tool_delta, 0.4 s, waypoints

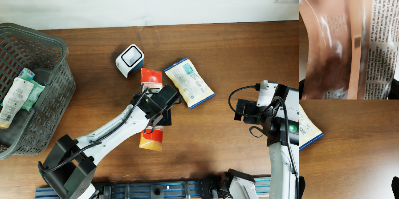R 344 705 246, 10 83 55, 99 -4 -12, 97. L 15 805 240, 7 97 22, 100 -8 5, 83. Camera 919, 0 93 36, 100 0 0

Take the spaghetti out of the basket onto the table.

R500500500500500500500 L488510563502496496460
